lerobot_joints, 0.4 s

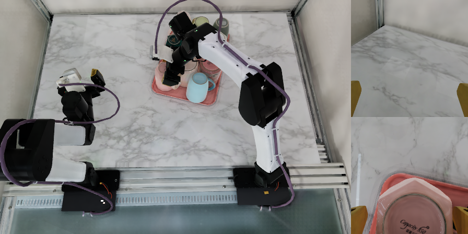R joints 34 128 111 -53 -28 -51, 386 39 100, 0 56 -83, 100 -3 -2, 83. L joints 0 90 12 68 -16 -9, 363 343 115, 95 25 -17, 28 -95 13, 93. Camera -34 7 810, 32 -1 -95, -2 -100 0
{"right_j1.pos": 33.9, "right_j2.pos": 127.8, "right_j3.pos": 110.9, "right_j4.pos": -53.0, "right_j5.pos": -28.1, "right_j6.pos": -51.0, "right_grip.pos": 89, "left_j1.pos": -0.3, "left_j2.pos": 89.6, "left_j3.pos": 11.7, "left_j4.pos": 68.0, "left_j5.pos": -15.9, "left_j6.pos": -9.3, "left_grip.pos": 100}

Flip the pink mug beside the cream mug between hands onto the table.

{"right_j1.pos": 34.0, "right_j2.pos": 127.7, "right_j3.pos": 109.3, "right_j4.pos": -50.4, "right_j5.pos": -27.3, "right_j6.pos": -49.4, "right_grip.pos": 89, "left_j1.pos": -0.3, "left_j2.pos": 89.6, "left_j3.pos": 11.7, "left_j4.pos": 68.0, "left_j5.pos": -15.9, "left_j6.pos": -9.3, "left_grip.pos": 100}
